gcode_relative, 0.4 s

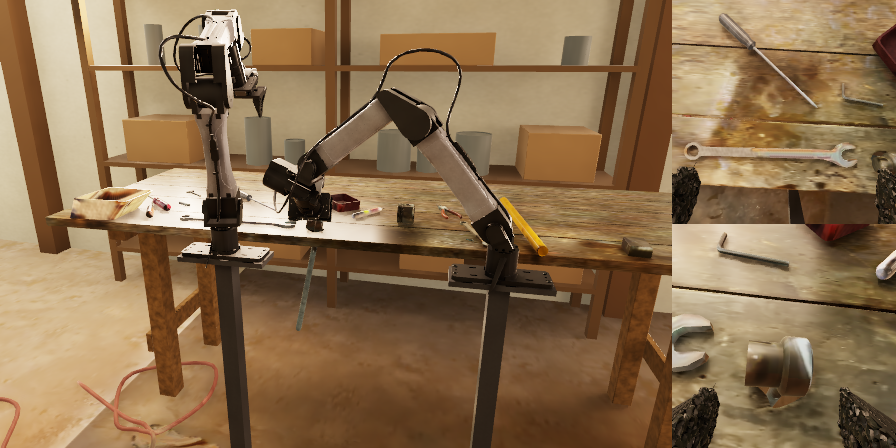R 197 149 51, 81 11 -58, 13 -99 0, 63. L 275 363 308, 46 1 -89, 4 -100 0, 94. Camera -982 -178 435, 93 21 -32, 22 -98 0

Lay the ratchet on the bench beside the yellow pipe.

T1 G91 G1 X19.5 Y3.3 Z-19.2 A0.5 B0.3 C-0.2 S61.9
